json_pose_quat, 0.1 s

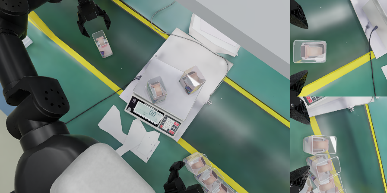R 298 -179 180, 64 -3 -76, -5 -100 -1, 92. L 267 607 148, -2 -33 -94, -100 9 -1, 92. Camera 205 40 1008, 11 19 -98, 86 -50 0
{"right": {"position": [0.298, -0.179, 0.180], "rotation": [0.006, 0.939, -0.025, 0.343], "gripper": 0.092}, "left": {"position": [0.267, 0.607, 0.148], "rotation": [0.120, 0.666, -0.727, 0.118], "gripper": 0.092}}

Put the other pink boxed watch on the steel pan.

{"left": {"position": [0.260, 0.600, 0.115], "rotation": [0.126, 0.665, -0.727, 0.115]}}
